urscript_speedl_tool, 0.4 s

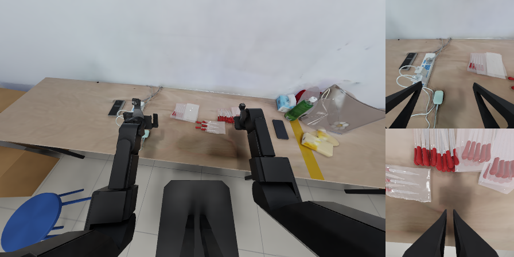R 265 556 322, 1 98 18, 100 -1 0, 12. L -247 446 335, -9 54 84, 99 13 2, 99. Base. Camera 643, -1 87 50, 100 1 0

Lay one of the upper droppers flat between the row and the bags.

speedl(in_tool([0.000, 0.000, 0.000, 0.00, 0.00, 0.00]), a=5) # right
rq_move(225) # right
speedl(in_tool([0.000, 0.000, 0.000, 0.00, 0.00, 0.00]), a=5) # left
rq_move(3) # left
set_base([0.048, 0.010, 0.010])
